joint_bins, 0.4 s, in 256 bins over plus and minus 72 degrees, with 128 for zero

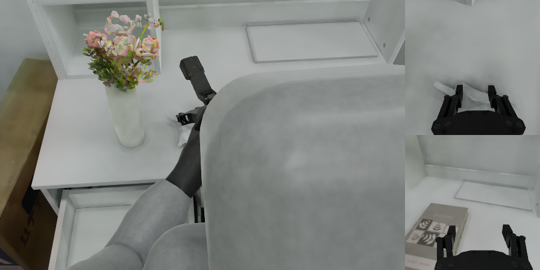R joints -6 19 30 -125 13 47 38, 469 -337 218, 94 25 -23, 26 -97 3, 72. L joints -32 -4 37 -76 -58 31 76, 581 68 31, 70 26 -67, 35 -94 0, 40. Camera -76 86 752, 63 -5 -78, -8 -100 0

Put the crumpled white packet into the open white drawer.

128 128 128 128 128 128 128 255 141 136 131 105 125 136 131 140
